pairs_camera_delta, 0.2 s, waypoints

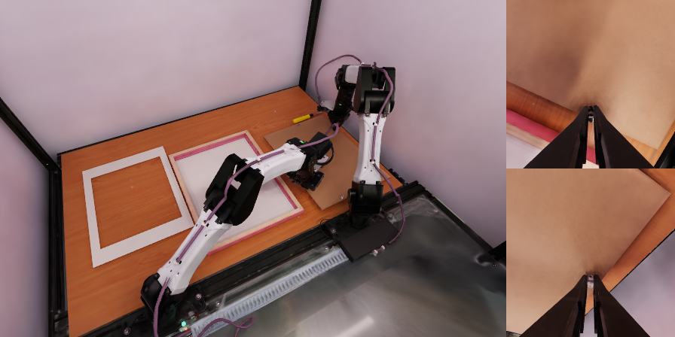R 346 -171 1142, 0 68 73, 61 -58 54, 7. L 185 52 948, 22 38 90, 78 48 -40, 7. Camera 782, 0 -65 -76

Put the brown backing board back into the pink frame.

R: position x=+1 y=-19 z=-25 rotation rx=+1.4 ry=+1.0 rz=+1.8 grip=-7 | L: position x=-7 y=-20 z=-24 rotation rx=+0.8 ry=+0.4 rz=-0.2 grip=-7
